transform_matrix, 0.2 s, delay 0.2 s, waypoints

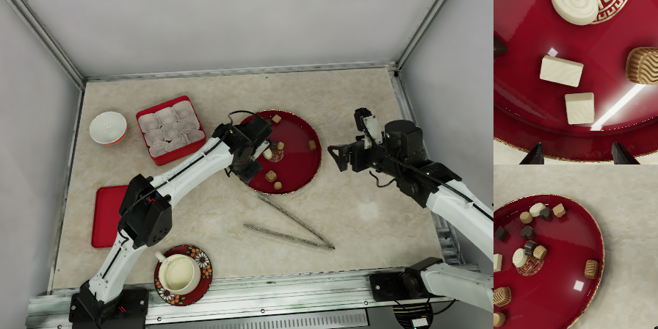R 351 -248 183, 66 40 -63, 36 -91 -20, 90. L 348 23 52, 11 -10 -99, -74 -68 -1, 50. Camera -10 37 927, 40 -2 -92, -6 -100 0
right matrix: 0.659 0.362 0.659 0.351 0.095 -0.909 0.405 -0.248 0.746 -0.204 -0.634 0.183; gripper: 0.090
left matrix: 0.667 -0.737 0.105 0.348 -0.731 -0.675 -0.099 0.023 0.144 -0.011 -0.989 0.052; gripper: 0.050

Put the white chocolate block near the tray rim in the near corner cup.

right matrix: 0.659 0.362 0.659 0.351 0.095 -0.909 0.405 -0.248 0.746 -0.204 -0.634 0.184
left matrix: 0.670 -0.733 0.121 0.355 -0.724 -0.680 -0.116 0.013 0.167 -0.010 -0.986 0.026; gripper: 0.049
